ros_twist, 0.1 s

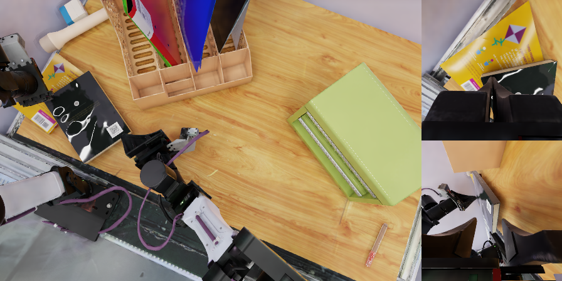R 175 229 57, 50 77 -38, -18 -34 -92, 54. L 199 499 49, 31 31 -90, 70 -71 -1, 0. Camera 155 1 749, 15 6 -99, 40 -92 0

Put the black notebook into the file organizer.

right_twist: {linear: {x: 0.000, y: 0.000, z: 0.000}, angular: {x: 0.00, y: 0.00, z: 0.00}}
right_gripper: {position: 0.055}
left_twist: {linear: {x: 0.000, y: 0.000, z: 0.000}, angular: {x: 0.00, y: 0.00, z: 0.00}}
left_gripper: {position: 0.000}
